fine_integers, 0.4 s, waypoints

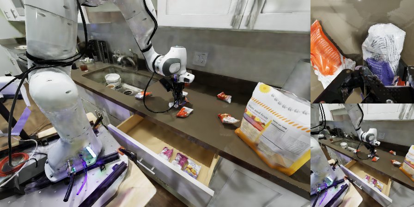R 555 -100 18, 5 -9 -100, 44 89 -6, 47. Camera -8 -485 481, 56 60 -57, 73 -68 0
55482,-10029,1789,6985,29946,-1116,4684

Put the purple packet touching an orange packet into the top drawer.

53653,-9369,2642,6991,29940,-1117,713
